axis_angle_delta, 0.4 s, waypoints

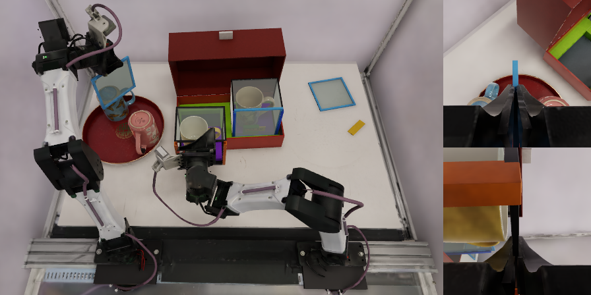R 282 57 251, 100 5 4, -4 -4 100, 2. L 494 332 311, 70 -54 -47, -64 -77 -6, 6. Camera -174 9 981, 49 2 -87, 1 -100 -1

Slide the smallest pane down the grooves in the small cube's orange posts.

right position: 14.2 1.8 -3.0; rotation: -0.64 0.42 0.64 3.6; gripper: 0.0
left position: -0.1 0.0 0.2; rotation: 0.26 -0.97 -0.01 0.4; gripper: 0.0
